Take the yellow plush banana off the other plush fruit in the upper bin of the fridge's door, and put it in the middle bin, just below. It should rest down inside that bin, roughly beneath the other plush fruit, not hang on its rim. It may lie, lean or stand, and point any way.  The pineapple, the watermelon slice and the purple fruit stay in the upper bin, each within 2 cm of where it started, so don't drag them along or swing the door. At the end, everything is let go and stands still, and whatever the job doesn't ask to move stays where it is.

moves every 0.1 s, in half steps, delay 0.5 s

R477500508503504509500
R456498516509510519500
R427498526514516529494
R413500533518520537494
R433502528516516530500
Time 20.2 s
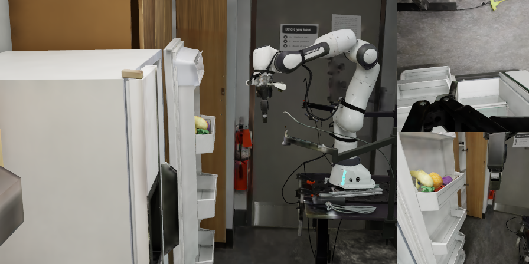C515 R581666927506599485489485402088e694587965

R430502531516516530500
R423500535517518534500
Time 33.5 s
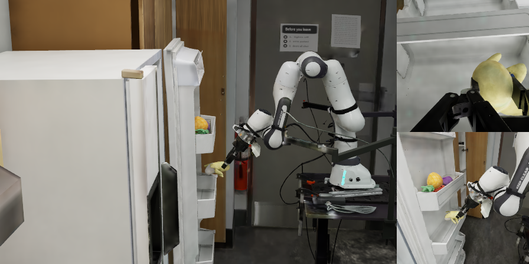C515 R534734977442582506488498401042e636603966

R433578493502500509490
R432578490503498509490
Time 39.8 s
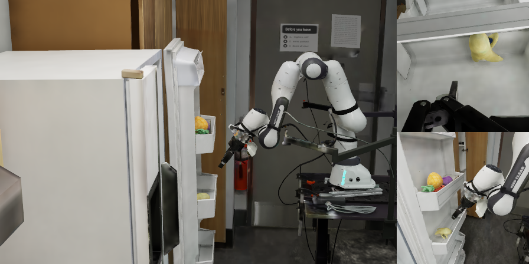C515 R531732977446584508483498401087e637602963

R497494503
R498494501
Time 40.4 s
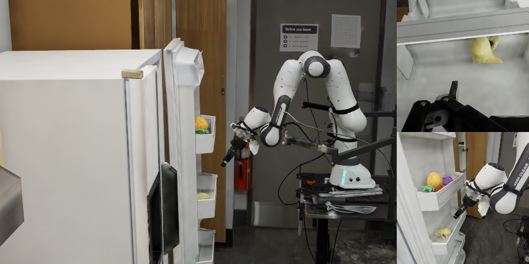C515 R533732977446584508484499401087e639600964

hold
hold
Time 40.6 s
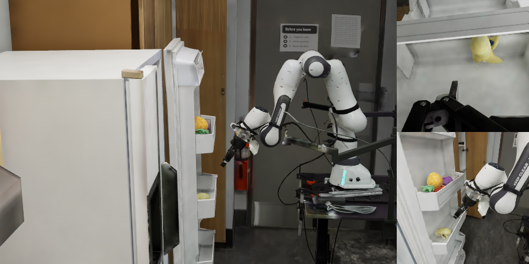C515 R533731977446584509484500401087e639600963

hold
hold
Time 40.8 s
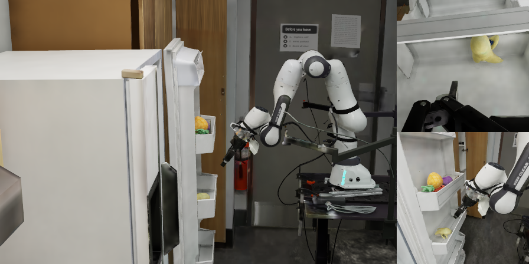C515 R533731977446584509484500401087e640600963

hold
hold
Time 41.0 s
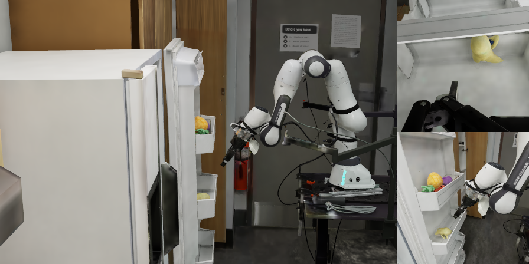C515 R533731977446584509484500401087e640600963

hold
hold
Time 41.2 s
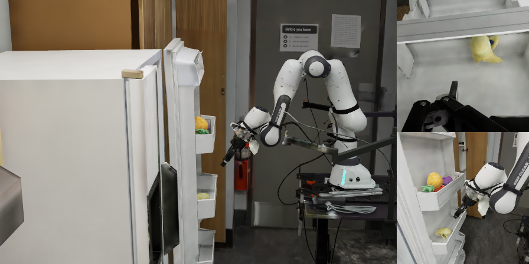C515 R533731977446584509484500401087e640600963

hold
hold
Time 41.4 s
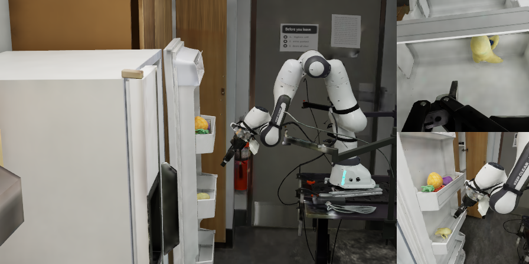C515 R533731977446584509484500401087e640600963

hold
hold
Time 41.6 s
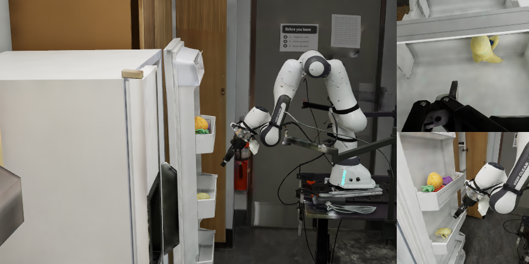C515 R533731977446584509484500401087e640600963

done
